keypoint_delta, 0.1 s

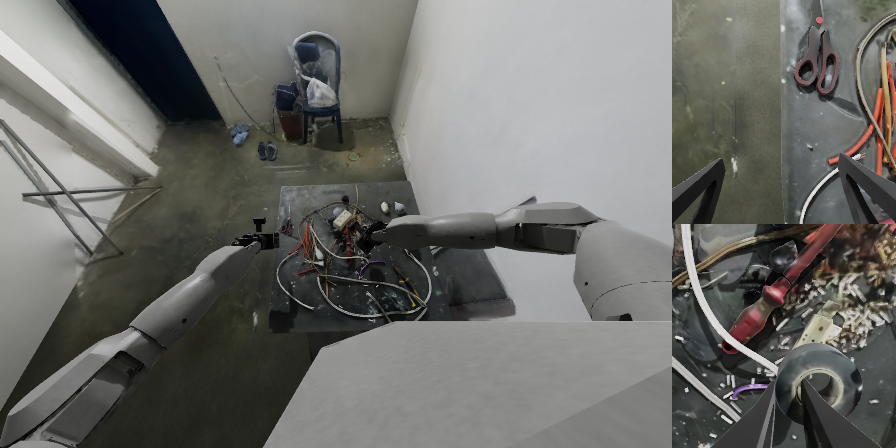R 122 817 310, -15 98 12, 71 2 70, 20. L -318 798 332, -4 88 47, 100 2 6, 89. Base. Head -17 63. Camera 923, 0 89 46, 100 0 0

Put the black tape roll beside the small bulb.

R523500518517502517490501488 L500500500504500500495500500 B500500500
